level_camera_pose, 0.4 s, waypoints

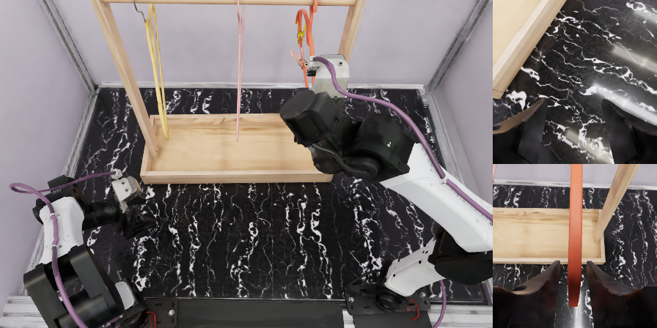R 119 564 457, -1 39 92, 100 -2 2, 30. L -257 842 390, 76 46 45, 50 2 -86, 64. Camera 960, -1 85 53, 100 1 0
R530641364499539592600498502030 L436711348576546545550502414064

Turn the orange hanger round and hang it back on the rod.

R530641366500539592600498500030 L436711348577546544550501413065
